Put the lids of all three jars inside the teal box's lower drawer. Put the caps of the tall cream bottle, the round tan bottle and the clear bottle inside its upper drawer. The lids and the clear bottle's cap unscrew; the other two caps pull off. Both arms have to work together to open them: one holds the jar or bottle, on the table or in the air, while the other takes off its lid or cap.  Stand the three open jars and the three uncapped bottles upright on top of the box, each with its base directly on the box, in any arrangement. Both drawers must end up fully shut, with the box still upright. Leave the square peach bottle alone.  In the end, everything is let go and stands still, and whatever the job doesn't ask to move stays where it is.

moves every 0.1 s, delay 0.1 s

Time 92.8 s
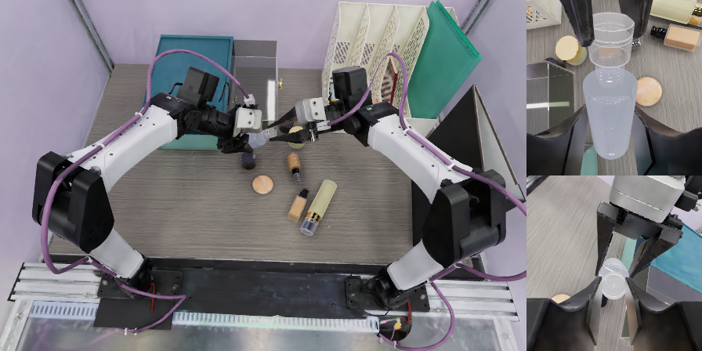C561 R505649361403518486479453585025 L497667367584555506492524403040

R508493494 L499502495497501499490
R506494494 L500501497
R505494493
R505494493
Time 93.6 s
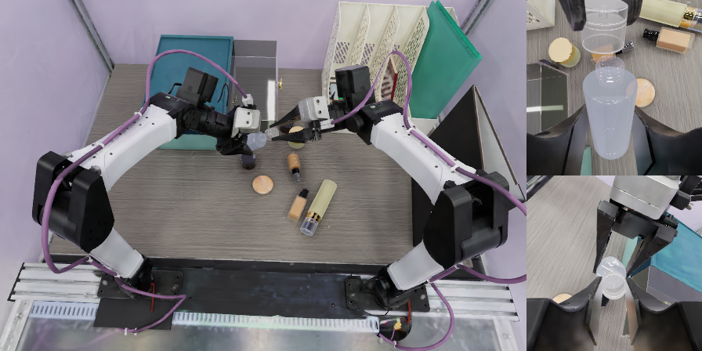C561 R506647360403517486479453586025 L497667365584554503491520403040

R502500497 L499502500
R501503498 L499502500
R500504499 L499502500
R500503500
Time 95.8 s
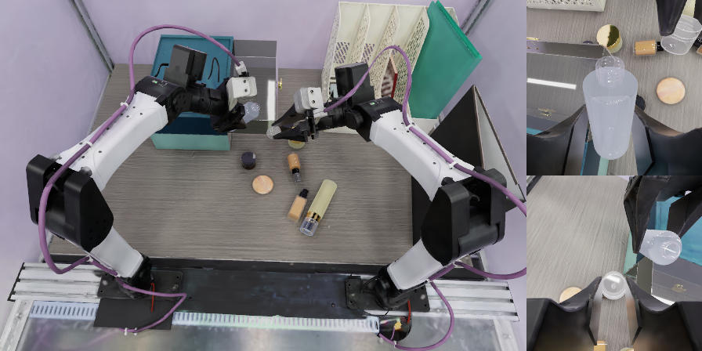C561 R507650365403524494486466593025 L492655379580554528517525405040

R488498545498520491490 L483466543506481495490
R488497541499518492490 L485470540506483495490
R489497544499520493490 L484471545507481494490
R489497546498523494490 L482472547507480494490
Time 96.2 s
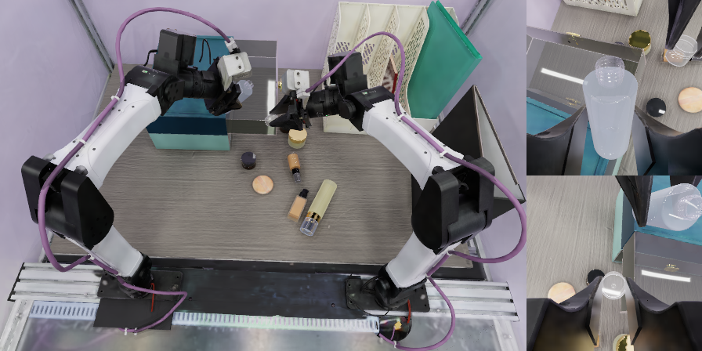C561 R505651375405531506498473596025 L488648388577549541531528409040

R490495542500520495490 L485474543506482494490
R488494545500522496490 L482472547508481493490
R489494547500524497490 L480471549509481492490
R490491542501521498490 L482473543508483493490
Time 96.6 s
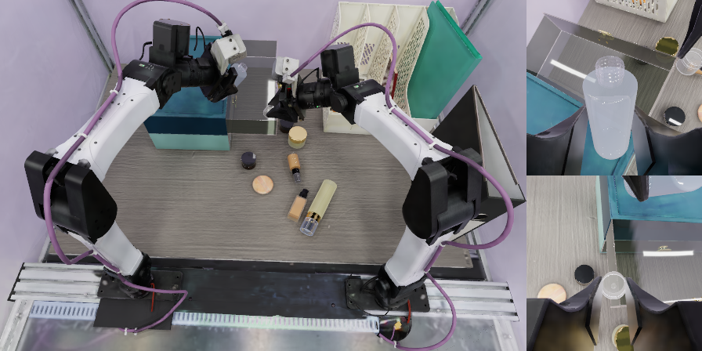C561 R504653383409537517510480597025 L485644396572546552543528414040

R489491545501523500490 L480473547509482491490
R489490548501525501490 L478473549510481490490
R490488543503521501490 L481475543510483491490
R489488546502523502490 L478475547511482490490
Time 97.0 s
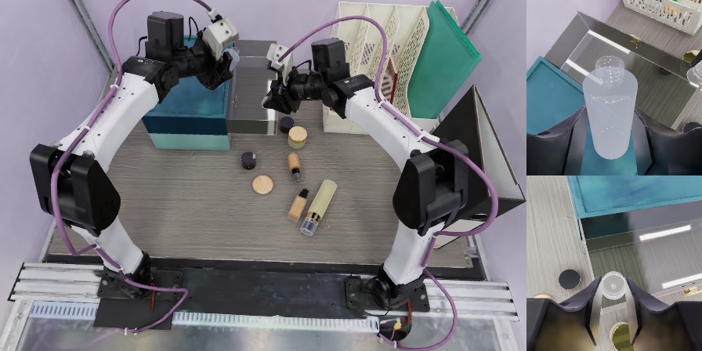C561 R502656394415541533530486594025 L480642408566539564558528423040

R489487548502525503490 L477475549512481489490
R490484542504521503490 L481475542511484490490
R489486544504523505490 L477477546512482489490
R490486546503525506490 L475477548513481488490
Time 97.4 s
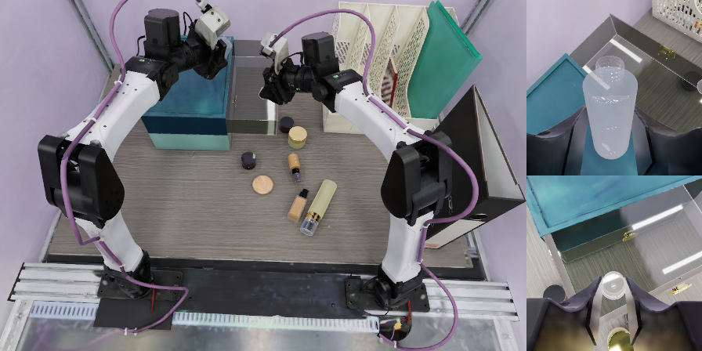C561 R500657402421543544545490589025 L476642417560533573568526432040

R490482541505522506490 L479475541512484489490
R489482544505524507490 L475479544513483488490
R490482546505525509490 L473480545514482486490
R488479550506529512490 L470482550516480484490
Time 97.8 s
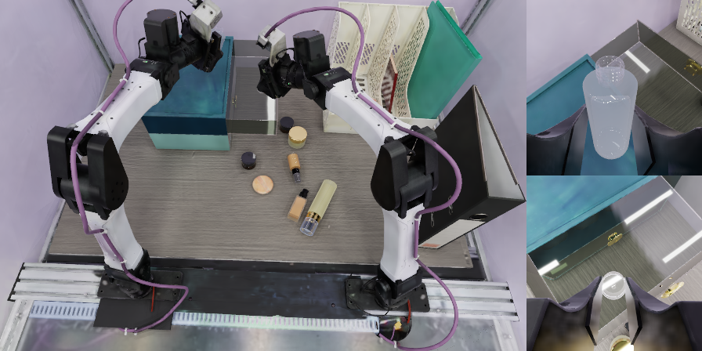C561 R499659412430543557562496579025 L471643427552525582579523443040

R489480551506531514490 L467487552516479483490
R489486543506529513490 L468491548516479482490
R488487537507526513490 L469491543517479481490
R486493534508520511490 L475490534518480480490
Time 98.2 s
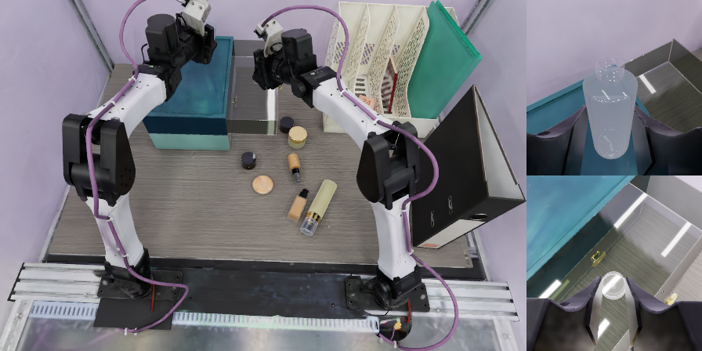C561 R496662422442540571578504563025 L465646440541513590589516457040

R484498533509515508490 L480491525519481480490
R483503535510511506490 L485501517516483482490
R483508535510508505490 L489508513513486485490
R482509533510507504490 L493510509510490489490
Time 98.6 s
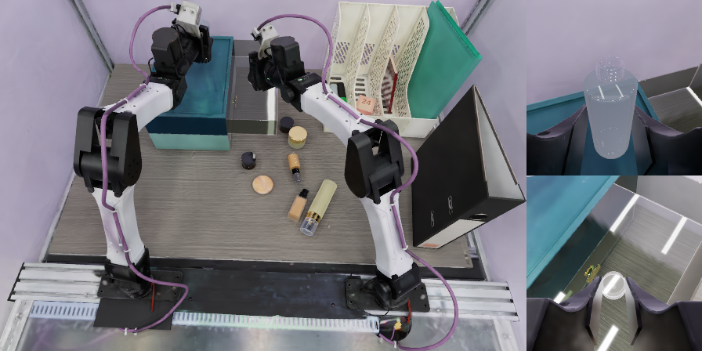C561 R493670429448539576584508554025 L460650446528499596596506472040

R481509532510505503490 L495508507508493492490
R482503530510505503490 L498504505508495494490
R500500500500500500490 L500500500500500500490
R500500500500500500490 L500500500500500500490
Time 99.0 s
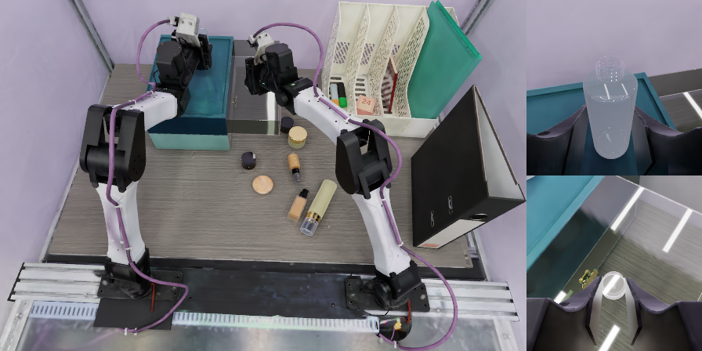C561 R490678434447539576584508554025 L459656448523496597597501477040

R508497491
R503489494
R502488497
R502488497
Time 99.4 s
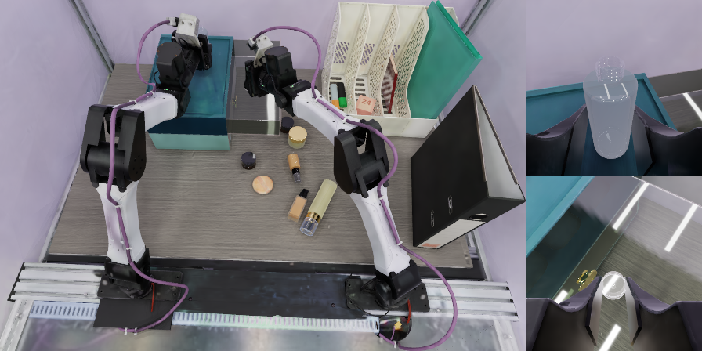C561 R490681433446540574583509555025 L459656448523495597597501477040

R502488497
R502488497501501499514 L500499500
R502488498501501500514 L499499501500499499490
R501488499502501500513 L499499502501498499490
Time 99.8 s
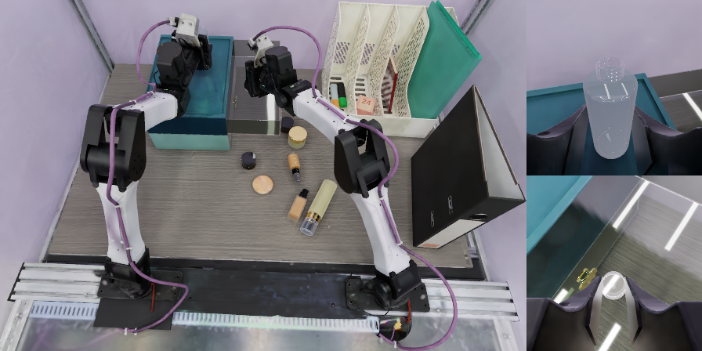C561 R490681432447542574583510555031 L459656448523495597597501477040

R500485502504501501500 L499499503502497498490
R498481504505501502500 L499501503503496497490
R499480505506501502500 L500503504503496497490
R501483503503502501500 L500504504503496497490
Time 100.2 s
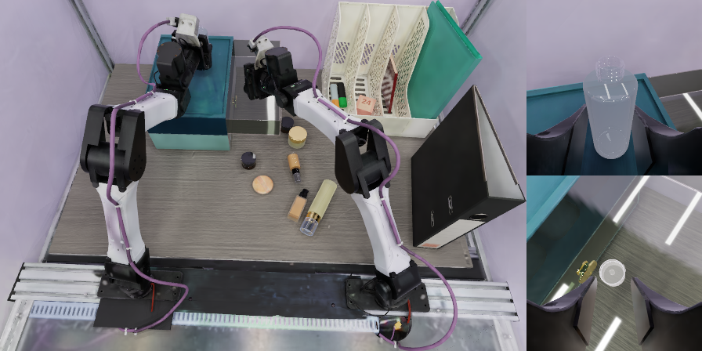C561 R491682431447544573583510555038 L459656448523495597597501477040

R503489501501503500500 L500505504503497497490
R509484493497505498500 L500505504503497497490
R514479485493506497500 L500505504503498498490
R518470479491507497500 L501504504503498498490
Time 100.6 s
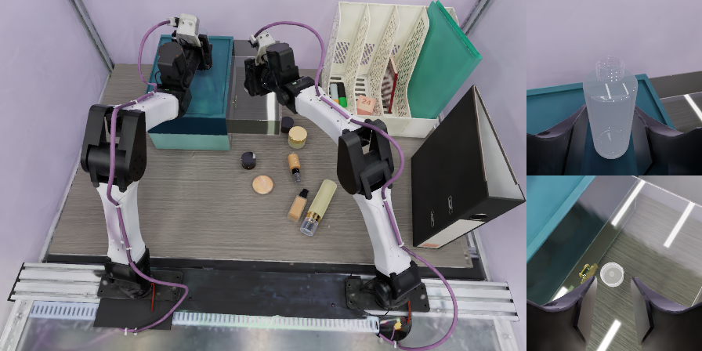C561 R491678431448542574584509554038 L459656448521495598598501479040

R518463476492508497500 L501504504503498498490
R515470479493507497500 L501505504503498498490
R513473479493507497500 L501504503502498498527
R512475479493507497500 L500503502501499499527
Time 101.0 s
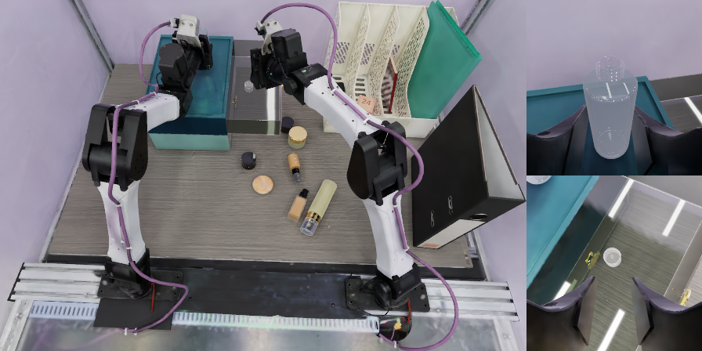C561 R497664424453548575587511547038 L459656448520492598598500480040

R509482482494506497500 L500503501500500499526
R512481477495507497509 L499499500
R514480472496508498509 L499496499
R517488464496508497506 L499494497
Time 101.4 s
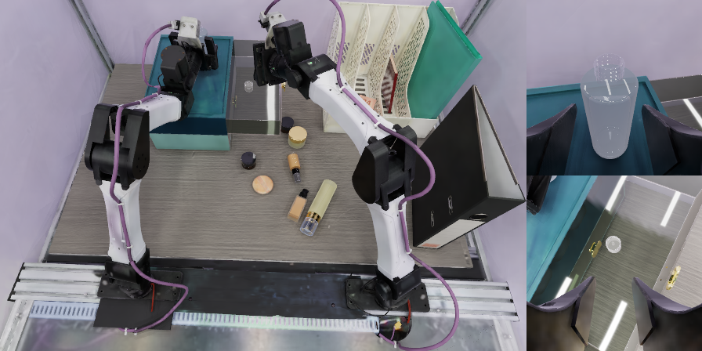C561 R500657418458552575590512542043 L459657449520492598598499480066

R520500458495508497500 L498493495
R519512459494508496500 L498492493
R518520462494508496500 L497491490
R516523466494508496500 L497487488
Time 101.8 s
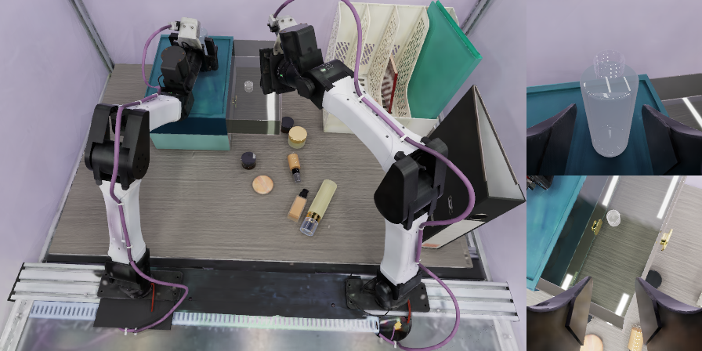C561 R506652404463555575592512537046 L459659448520493598598499480066

R517524465495508495500 L497481486
R511517478497506497500 L497474488504500500500
R512517478498506497500 L497467487505500500500
R513519477498507497500 L497465487506501500500
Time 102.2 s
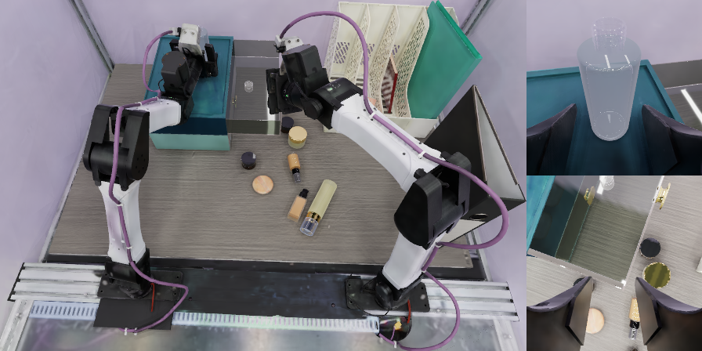C561 R510655392468559574594511532046 L459662446520496598598499480066

R517527469496507496500 L496467485506501500500
R510521477497506496500 L497470487505501500500
R510520479498506497500 L496471487505502501500
R512524479498507497500 L495471487505502501500
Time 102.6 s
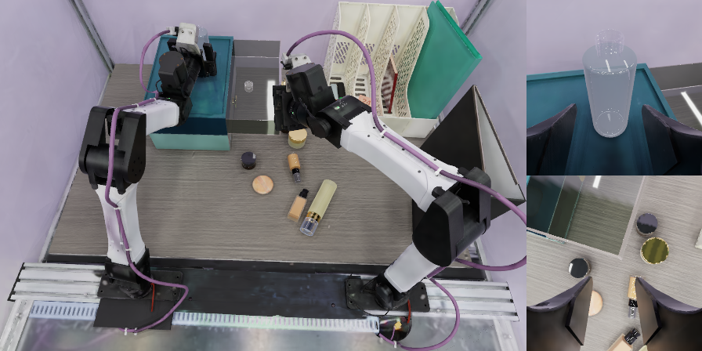C561 R514658382472561574595510528046 L458659444520495598598499480066

R517534471497508495500 L494472485506503502500
R517536469497508495500 L495471484506504502500
R516535471498508495500 L496470484507504503500
R516535473499508496500 L495470485507504503500
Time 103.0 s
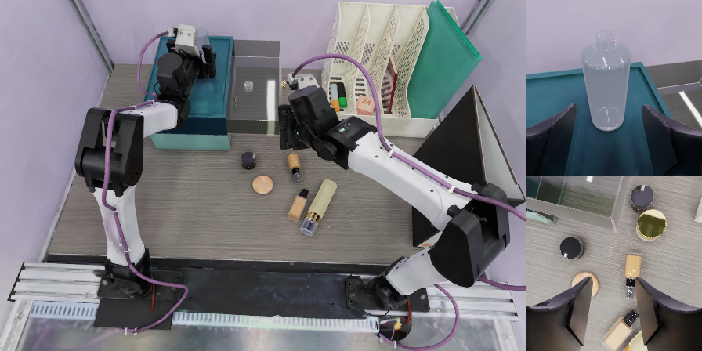C561 R519665371477564573597508524046 L459659441522494597598499478066

R516538476499508495500 L492470485507504503500
R515541477498508495500 L489471485507504503500
R513540480499508495500 L487473486506504504500
R509539487499506495500 L485473486506503504500
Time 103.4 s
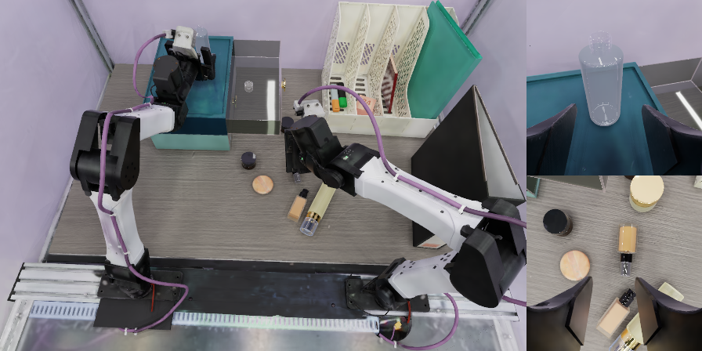C561 R523674361482566573598506520046 L459657438525492596597500475066

R506536494500505496500 L485473487506503504500
R503531500500504496500 L485475487506503504500
R502525502501504497500 L487476489506503503500
R502524504500503496500 L489478490505502503500
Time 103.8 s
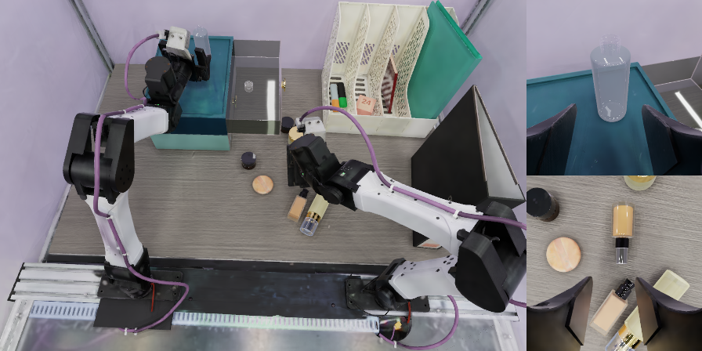C561 R525682357484567573598504517046 L456655436527491596596501473066

R502524504499503496500 L491479491505501503500
R504525505498503495500 L492479491504501503500
R505527505497503494500 L491478491505501503500
R506529505497503493500 L490478492505501503500
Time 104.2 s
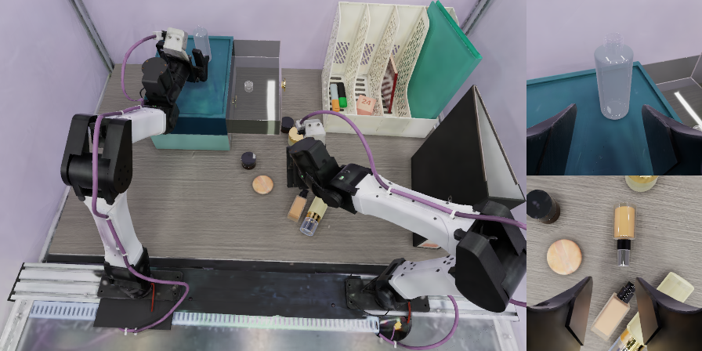C561 R525684357484565574598506517046 L455655436528491595596502472066

R506531504496503493500 L490479492504500502500
R507528503496503493500 L490480493504500502500
R507526503496503493500 L492480493504500502500
R508524503497503493500 L492480493504500502500
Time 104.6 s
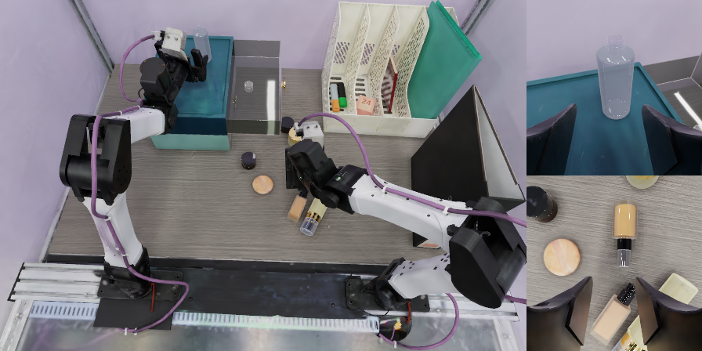C561 R525686357484566573598505517046 L454654435529490595596502471066

R508523503497503493500 L492480493504500502500
R508523502497503493500 L492480493504500502500
R508523502496503493500 L493481494504500502500
R508522502496503493500 L495487497502500502500
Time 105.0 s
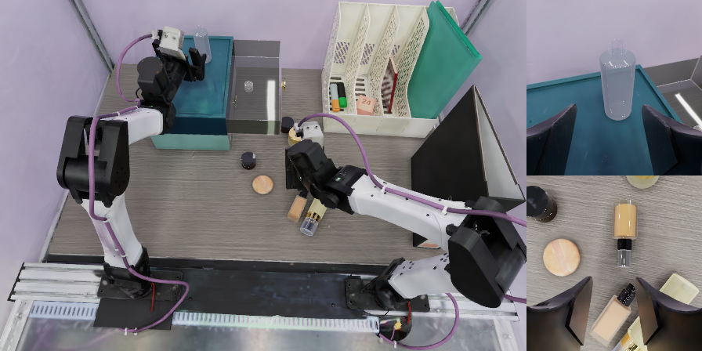C561 R525687357484566573598505517046 L453651434529488595596503472066

R508523502496503493500 L499498499
R507520502497502494500 L501507501
R506513501498502496500 L501509501
R503505501 L501509502
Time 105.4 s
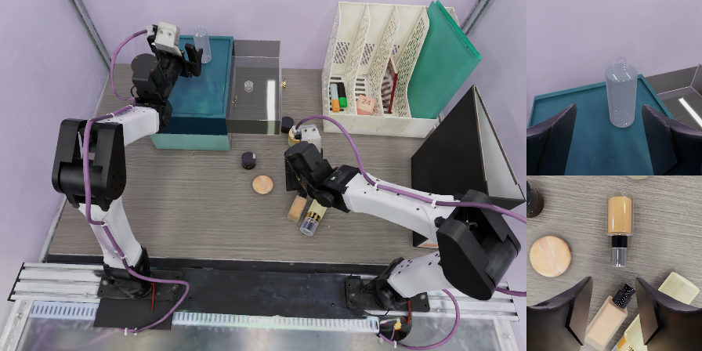C561 R526692358488569571599501515046 L452647433529485595596505472066

L501509502
L501508502
L501507501
L501506501
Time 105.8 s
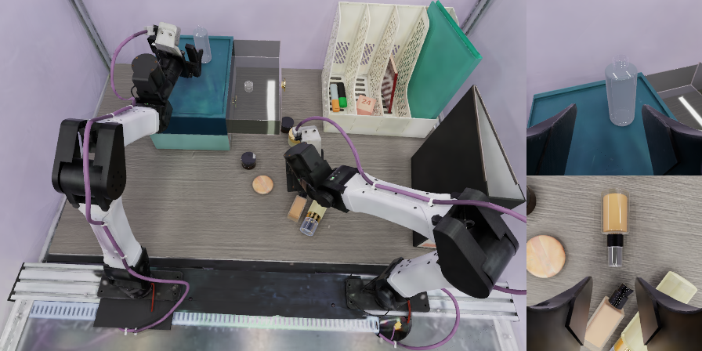C561 R527692358490569571599499514046 L452648433529486595596505472066

L501505501
R499499501 L501504501
L500504501
R499498501 L500503501
R499498500 L501503501
L500503501
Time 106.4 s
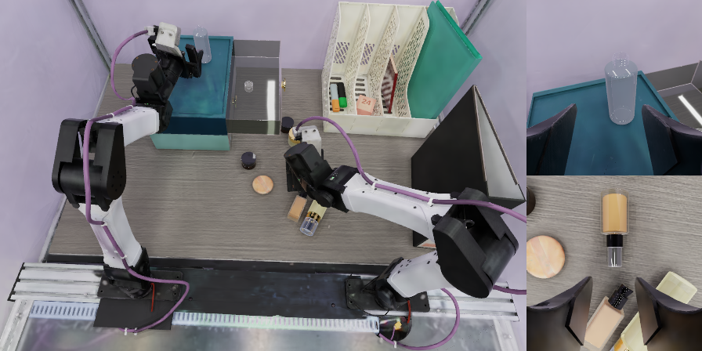C561 R527693358490569571599499514046 L452648433529487595596505471066

L501502501
hold
hold
hold
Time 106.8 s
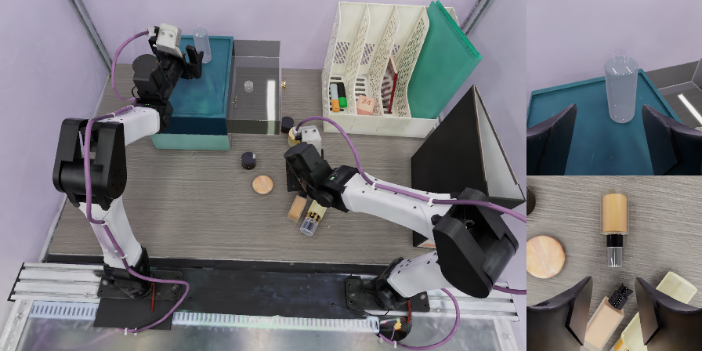C561 R527693358490569571599499514046 L452649434529488595596505471066

hold
R497499502 L502498498502502501500
R496500503501499502500 L504497496503503503500
R495506507 L508497487504507506500
R494511510502500503500 L513498479505510509500
R496521512 L517496470507513511500
R497527511 L518486465511514512500
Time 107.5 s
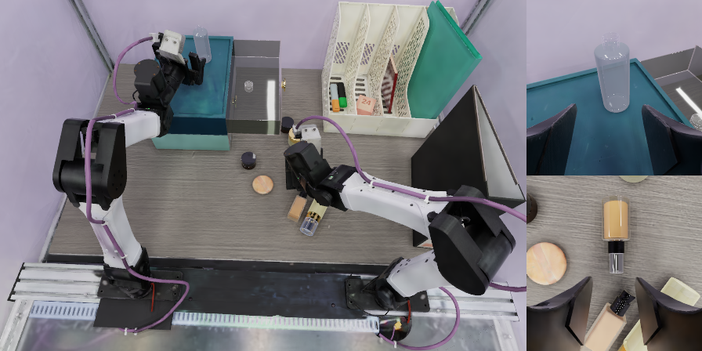C561 R526693360490568573599501513046 L454655431534492594594508466066

R499529508499499500500 L519473461515515512500
R500529506 L519467461517516513500
R499524503498497500500 L519469461517516513500
R500520502498497500500 L519474461517516513500
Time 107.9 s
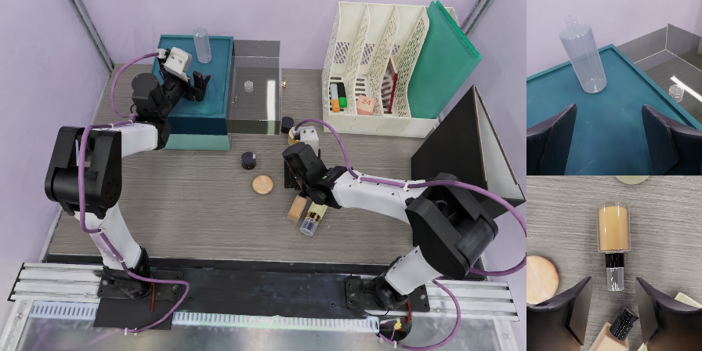C561 R526700364492568573599501510046 L458657421547492588587519455066

R500516499498497499500 L519479461516516512500
R500513497498496498500 L519482460516516512500
R500511495498496498500 L519482461516516512500
R501509495498496498500 L519481460517516512500
